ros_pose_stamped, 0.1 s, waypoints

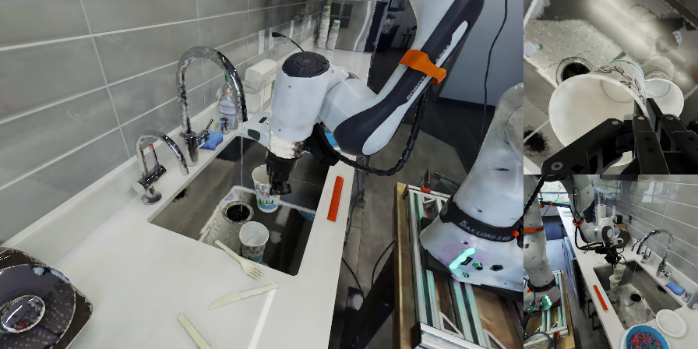R 448 69 259, 16 -21 -97, -60 76 -26, 7. Camera 302 552 685, 28 -75 -60, -92 -39 6
pose: {position: {x: 0.4477, y: 0.0694, z: 0.2587}, orientation: {x: -0.326, y: 0.936, z: -0.125, w: 0.041}}
gripper: {position: 0.0073}

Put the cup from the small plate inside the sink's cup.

pose: {position: {x: 0.4455, y: 0.1368, z: 0.2413}, orientation: {x: -0.359, y: 0.924, z: -0.118, w: 0.056}}
gripper: {position: 0.0071}
